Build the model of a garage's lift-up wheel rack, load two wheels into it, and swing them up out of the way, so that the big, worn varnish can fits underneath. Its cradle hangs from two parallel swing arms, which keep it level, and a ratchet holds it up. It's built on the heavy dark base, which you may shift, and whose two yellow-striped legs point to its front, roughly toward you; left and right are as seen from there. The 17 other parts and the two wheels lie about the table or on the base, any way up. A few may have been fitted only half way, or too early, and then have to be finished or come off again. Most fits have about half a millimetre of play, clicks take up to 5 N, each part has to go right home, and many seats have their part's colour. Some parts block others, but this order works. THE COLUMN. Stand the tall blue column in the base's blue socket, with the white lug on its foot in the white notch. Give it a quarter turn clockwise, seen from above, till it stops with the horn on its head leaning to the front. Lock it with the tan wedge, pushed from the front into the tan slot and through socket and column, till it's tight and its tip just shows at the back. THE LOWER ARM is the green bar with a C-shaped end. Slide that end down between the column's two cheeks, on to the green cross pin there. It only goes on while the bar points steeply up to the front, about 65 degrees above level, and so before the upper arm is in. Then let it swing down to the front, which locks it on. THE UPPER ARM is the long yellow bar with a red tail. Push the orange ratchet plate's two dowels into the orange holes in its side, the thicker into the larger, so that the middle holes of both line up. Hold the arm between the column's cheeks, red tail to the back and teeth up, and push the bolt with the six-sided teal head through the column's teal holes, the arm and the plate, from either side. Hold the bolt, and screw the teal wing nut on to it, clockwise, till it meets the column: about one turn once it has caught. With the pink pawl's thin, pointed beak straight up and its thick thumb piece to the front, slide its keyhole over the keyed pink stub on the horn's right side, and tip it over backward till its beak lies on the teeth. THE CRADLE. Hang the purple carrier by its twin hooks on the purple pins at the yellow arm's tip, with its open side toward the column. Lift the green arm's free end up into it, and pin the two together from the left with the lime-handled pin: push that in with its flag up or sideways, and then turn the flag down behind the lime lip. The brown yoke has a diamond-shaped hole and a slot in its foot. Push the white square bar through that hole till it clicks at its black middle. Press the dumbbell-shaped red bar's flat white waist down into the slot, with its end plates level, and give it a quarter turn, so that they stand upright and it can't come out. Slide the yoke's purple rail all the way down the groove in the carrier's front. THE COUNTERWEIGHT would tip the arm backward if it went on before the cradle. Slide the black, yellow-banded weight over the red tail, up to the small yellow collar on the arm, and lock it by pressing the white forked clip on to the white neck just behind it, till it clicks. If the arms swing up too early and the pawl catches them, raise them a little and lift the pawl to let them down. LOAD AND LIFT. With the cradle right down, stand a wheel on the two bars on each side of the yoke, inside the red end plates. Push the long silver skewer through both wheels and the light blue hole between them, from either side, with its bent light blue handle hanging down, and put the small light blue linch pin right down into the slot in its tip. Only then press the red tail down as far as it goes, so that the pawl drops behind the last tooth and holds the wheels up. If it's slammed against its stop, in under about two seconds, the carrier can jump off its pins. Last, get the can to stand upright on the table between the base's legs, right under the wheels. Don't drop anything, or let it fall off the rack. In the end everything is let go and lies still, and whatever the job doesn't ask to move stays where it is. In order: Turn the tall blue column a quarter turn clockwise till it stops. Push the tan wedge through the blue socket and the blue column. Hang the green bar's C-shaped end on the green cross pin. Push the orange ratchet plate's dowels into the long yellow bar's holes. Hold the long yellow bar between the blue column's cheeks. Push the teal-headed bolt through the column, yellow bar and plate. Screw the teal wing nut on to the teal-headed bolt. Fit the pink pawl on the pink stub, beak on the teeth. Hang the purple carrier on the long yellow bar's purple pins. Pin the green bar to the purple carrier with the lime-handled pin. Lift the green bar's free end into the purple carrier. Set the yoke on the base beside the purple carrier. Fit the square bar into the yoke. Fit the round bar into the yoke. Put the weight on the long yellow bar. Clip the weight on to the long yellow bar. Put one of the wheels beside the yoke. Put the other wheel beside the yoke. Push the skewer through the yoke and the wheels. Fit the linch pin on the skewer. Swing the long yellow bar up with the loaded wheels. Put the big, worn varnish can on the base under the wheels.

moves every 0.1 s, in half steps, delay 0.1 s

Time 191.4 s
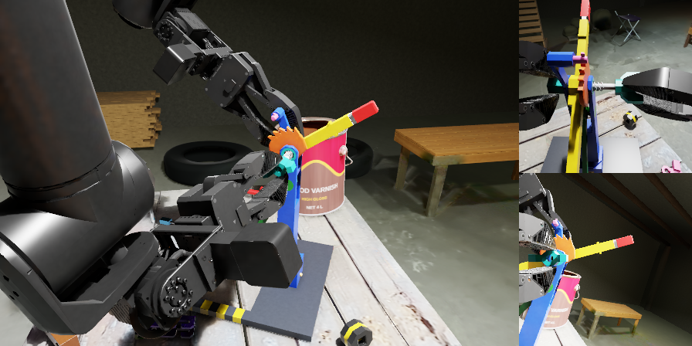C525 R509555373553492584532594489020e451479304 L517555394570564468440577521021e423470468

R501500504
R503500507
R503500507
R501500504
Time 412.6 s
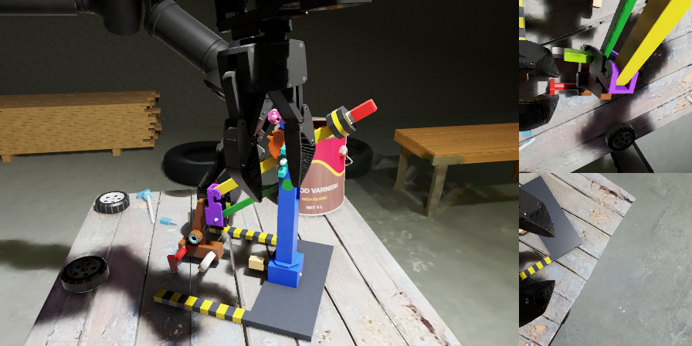C525 R506555350512598485423500436057e437449314 L475600413452582469413460529022e434505456

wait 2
R498504500502502500500e502502498
R490514498503506505500e505506495
R477530495506510511500e510512492
R462544494509516516500e513520486
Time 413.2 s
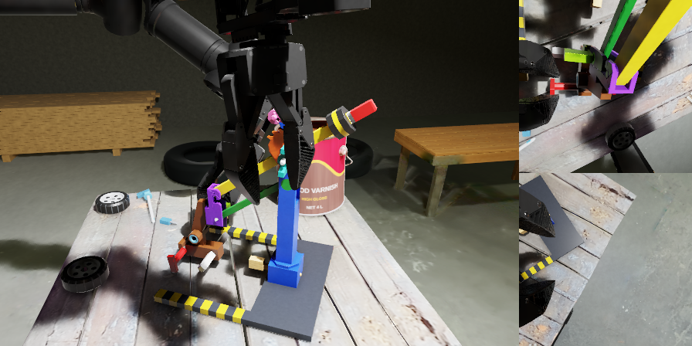C525 R505556350511598486422500437057e438449314 L475600413452582469413460529022e434505456

R453554492510522521500e516526481
R439564491513526527500e519532477
R426572493514530532500e522538474
R414578490515534536500e523544468
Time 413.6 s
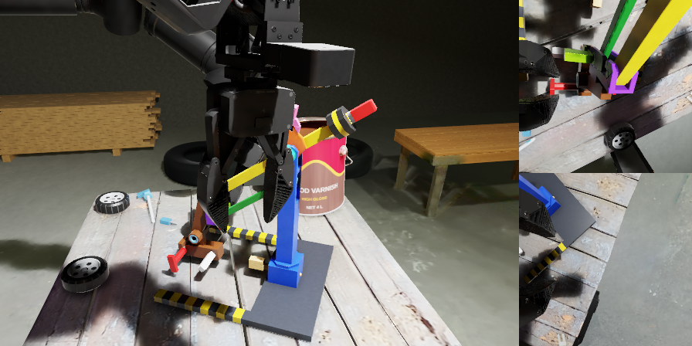C525 R494568349493600495413491451057e441455310 L475600413452582469413460529022e434505456

R401580495516538540500e523550466
R393578496515544544500e522556464
R384574500514548550500e520562461
R375568502511550553500e519566457
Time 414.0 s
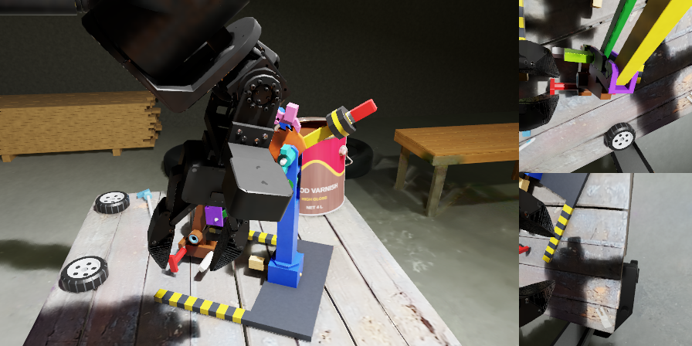C525 R474583348465593512408469476057e445464303 L475600413452582469413460529022e434505456

R368560507511552555500e514570454
R366548515510556559500e508572453
R368536517509558563500e502576451
R373524522506560567500e496576450
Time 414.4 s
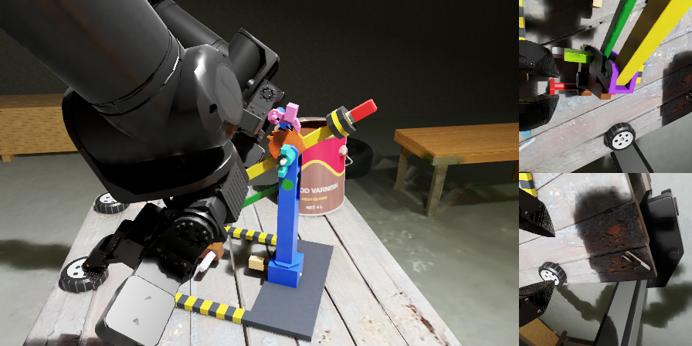C525 R449593351441571538424435505057e448478294 L475600413452582469413460529022e434505456

R379512523504560568500e490576449
R388502525504562570500e483576447
R402494526503562572500e477574446
R417490525501562574500e470572447
